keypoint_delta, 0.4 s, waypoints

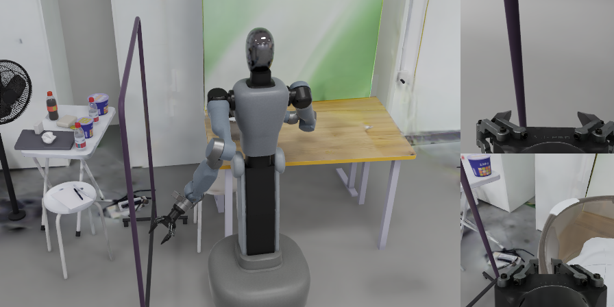R -72 1596 3000, -52 60 61, 76 0 65, 20. L -362 1782 2129, -62 57 -53, -65 0 76, 102. Camera 1732, 0 52 85, 100 0 0

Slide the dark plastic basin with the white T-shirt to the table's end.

R500497499470500477531499527 L500500500497500504503500497
